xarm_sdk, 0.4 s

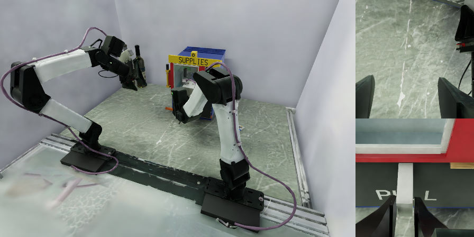R 389 -20 105, 99 3 -16, 3 -100 0, 12. L 266 193 238, 72 -29 -63, 10 -85 52, 56. Camera -447 -266 627, 77 29 -58, 35 -94 0
right.set_servo_cartesian([389.0, -20.4, 105.5, -179.2, -80.6, 0.6])
right.set_gripper_position(117)
left.set_servo_cartesian([266.1, 192.8, 237.9, 140.6, -35.5, 32.5])
left.set_gripper_position(547)

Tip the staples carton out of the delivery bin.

right.set_servo_cartesian([366.7, -24.2, 81.2, -187.9, -78.6, 8.9])
right.set_gripper_position(62)
left.set_servo_cartesian([266.0, 192.7, 237.9, 140.6, -35.5, 32.5])
left.set_gripper_position(553)
